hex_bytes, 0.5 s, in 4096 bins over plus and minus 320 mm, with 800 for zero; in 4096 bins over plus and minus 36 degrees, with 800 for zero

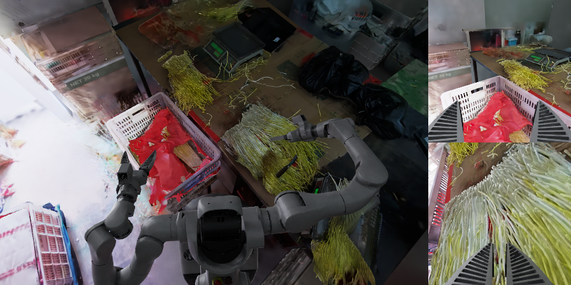R 334 1121 597, -61 75 23, 76 49 42, 19. L -330 895 406, -4 37 93, 100 -1 5, 119. Camera 1179, -1 89 46, 100 1 0

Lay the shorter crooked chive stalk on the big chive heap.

8897626B280D8147EDA0080080080080080080002B
